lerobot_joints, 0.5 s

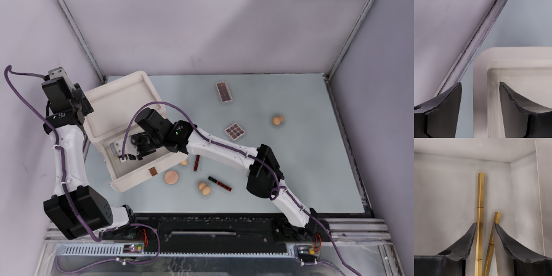R joints 66 132 129 -33 -21 -52, 231 281 201, -1 84 -54, 78 35 52, 19. L joints 23 77 75 -30 -7 -4, 355 475 271, 74 43 -51, 50 -86 0, 44. Camera -175 7 949, 51 3 -86, 1 -100 -2
{"right_j1.pos": 65.5, "right_j2.pos": 132.2, "right_j3.pos": 129.2, "right_j4.pos": -33.2, "right_j5.pos": -21.4, "right_j6.pos": -52.2, "right_grip.pos": 22, "left_j1.pos": 22.5, "left_j2.pos": 76.5, "left_j3.pos": 74.9, "left_j4.pos": -29.8, "left_j5.pos": -7.2, "left_j6.pos": -3.6, "left_grip.pos": 52}

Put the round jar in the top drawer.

{"right_j1.pos": 62.2, "right_j2.pos": 121.9, "right_j3.pos": 128.6, "right_j4.pos": -44.0, "right_j5.pos": -24.0, "right_j6.pos": -52.8, "right_grip.pos": 23, "left_j1.pos": 22.5, "left_j2.pos": 76.5, "left_j3.pos": 74.9, "left_j4.pos": -29.8, "left_j5.pos": -7.2, "left_j6.pos": -3.6, "left_grip.pos": 52}
